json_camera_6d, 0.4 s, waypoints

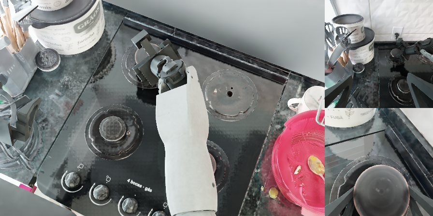R -35 -143 1112, -34 -34 87, 77 -63 6, 79. L -290 -26 779, 38 -64 66, 91 38 -15, 89. Camera 1013, 0 -38 -93
{"right": {"position": [-0.035, -0.143, 1.112], "rotation": [-0.532, -0.697, -0.481, 0.773, -0.631, 0.058], "gripper": 0.079}, "left": {"position": [-0.290, -0.026, 0.779], "rotation": [0.152, -0.665, -0.731, 0.913, 0.379, -0.154], "gripper": 0.089}}

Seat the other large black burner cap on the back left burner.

{"right": {"position": [-0.038, -0.136, 1.111], "rotation": [-0.532, -0.704, -0.470, 0.775, -0.629, 0.065], "gripper": 0.063}, "left": {"position": [-0.290, -0.026, 0.779], "rotation": [0.152, -0.665, -0.732, 0.913, 0.379, -0.154], "gripper": 0.089}}
